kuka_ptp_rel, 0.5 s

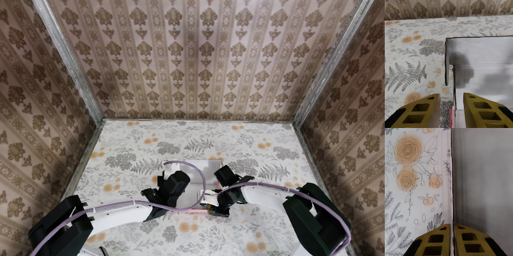R joints 36 99 50 -26 -26 -51, 224 -56 25, -6 50 -87, 100 1 -7, 1. L joints -49 88 43 5 -42 -28, 336 96 128, 87 1 -49, 1 -100 -2, 19. Camera -81 7 856, 67 2 -74, 3 -100 0

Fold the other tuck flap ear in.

R: PTP_REL {A1 -0.03, A2 0.15, A3 0.14, A4 0.04, A5 -0.06, A6 -0.08}
R: GRIP(25.7)
L: PTP_REL {A1 0.00, A2 -0.15, A3 -0.11, A4 -0.13, A5 -0.22, A6 0.00}
L: GRIP(0.0)
